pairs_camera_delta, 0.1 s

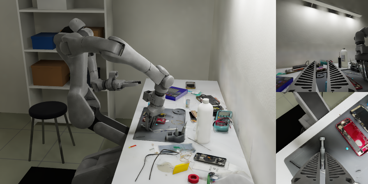R 63 202 1793, -21 81 54, 75 -22 62, 13. L -2 -58 2099, 88 -3 -47, -44 31 -85, 34. Camera 824, 0 -94 -34

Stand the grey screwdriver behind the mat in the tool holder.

R: position x=-7 y=-3 z=+4 rotation rx=-0.1 ry=+0.0 rz=+0.0 grip=-5 | L: position x=+0 y=+0 z=+0 rotation rx=+0.0 ry=+0.0 rz=+0.1 grip=+2
